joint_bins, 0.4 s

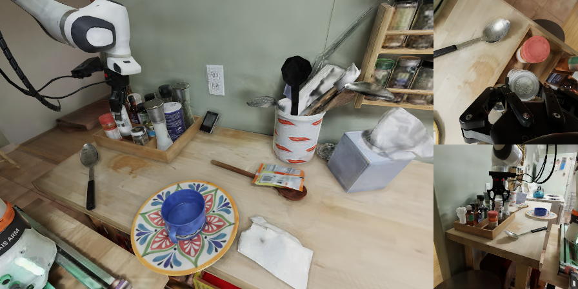R joints 17 -2 -9 -138 18 130 49, 447 115 144, -14 23 -96, 82 58 2, 49. Camera 22 -546 469, 69 43 -58, 48 -87 -8

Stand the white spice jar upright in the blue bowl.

128 128 128 129 128 127 128 27
